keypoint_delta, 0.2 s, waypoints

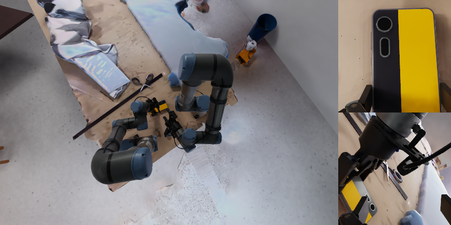R -25 988 148, -53 32 79, 27 -81 51, 87. L -115 1148 208, 31 94 13, 39 0 -92, 79. Camera 1163, 0 99 15, 100 0 0

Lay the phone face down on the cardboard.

R500500500499504498501496502 L499503500485500537516500464
